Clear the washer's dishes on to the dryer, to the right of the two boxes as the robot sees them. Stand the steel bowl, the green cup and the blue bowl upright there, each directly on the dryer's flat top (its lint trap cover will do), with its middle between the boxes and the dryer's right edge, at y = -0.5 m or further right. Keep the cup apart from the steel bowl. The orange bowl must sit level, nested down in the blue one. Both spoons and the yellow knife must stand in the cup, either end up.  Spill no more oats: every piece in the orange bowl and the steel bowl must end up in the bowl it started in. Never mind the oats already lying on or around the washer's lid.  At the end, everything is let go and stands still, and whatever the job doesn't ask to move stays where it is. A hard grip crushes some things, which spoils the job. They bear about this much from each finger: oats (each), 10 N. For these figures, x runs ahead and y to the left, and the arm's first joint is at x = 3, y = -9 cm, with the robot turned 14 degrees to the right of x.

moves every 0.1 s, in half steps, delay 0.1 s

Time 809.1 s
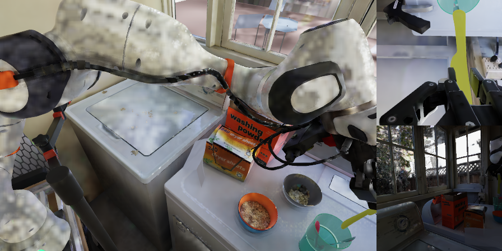C542 R596600298544580459567501574022e447544327

R519502506
R514500505
R513498505
R508496501
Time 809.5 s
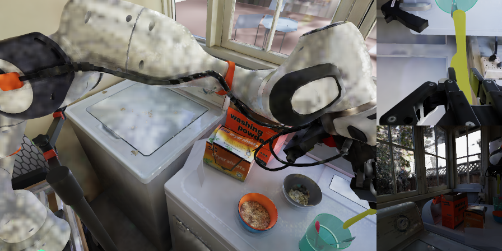C542 R597601299545579458567501574022e448545327

R506496499
R502496498
hold
hold
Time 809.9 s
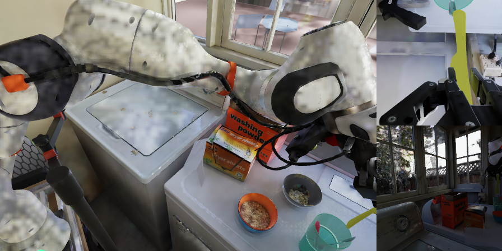C542 R599600299545579458567501574022e449546327

R496502502
R496504502
R496502502
R496502500
R496502500
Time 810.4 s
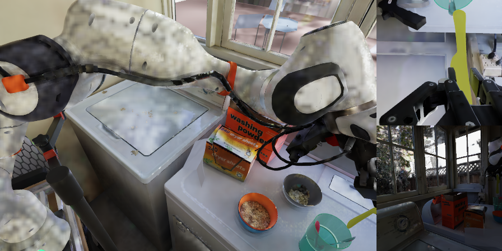C542 R599600299545579458567501574022e449546327

R496500500
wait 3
R498520504
R499540508
R499566506
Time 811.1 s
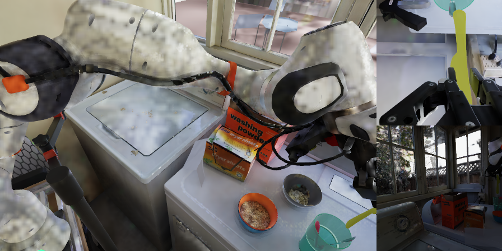C542 R598601299545579458567501574022e449546327

R498584504
R502592502
R502592500
R500590500
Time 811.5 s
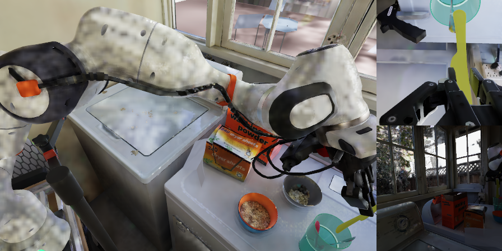C542 R598612300543580458568502574022e451548328

R500588500
R498584500
R498582502
R498574502
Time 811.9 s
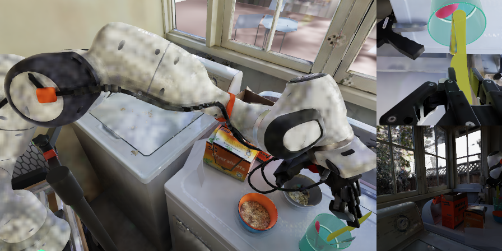C542 R598625299543580458568502573022e453551330

R498566502
R500554500
R500544500
R500526500
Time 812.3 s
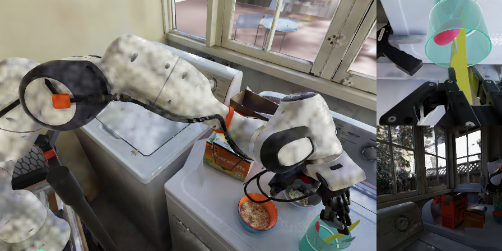C542 R598636300543580458568503574022e455555331

R500514500
R498504498500496496517
R498500498500496496517
R498498498500496496517
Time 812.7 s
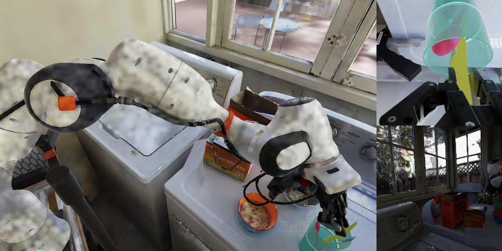C542 R599637300543580458568502574029e456556331

R498498498500498496510
R488480503
R481458508
R471432517
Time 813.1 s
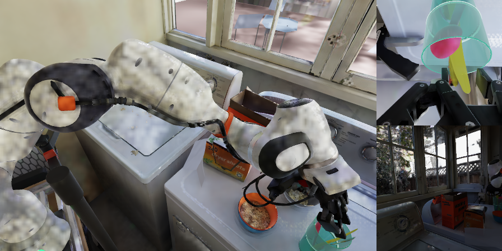C542 R599636300545579458567502574038e455555331

R462416524
R454408526500500502540
R446410527500502504540
R446418523501502506540
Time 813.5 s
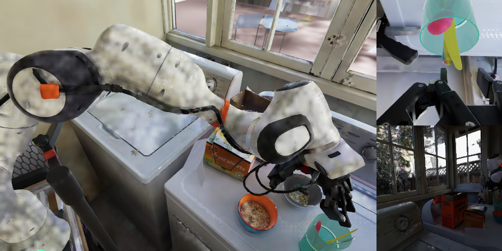C542 R598626303547578458566500575045e451550331

R448426521501502506535
R457452512501502506527
R466474505500502504518
R472494501500502504510
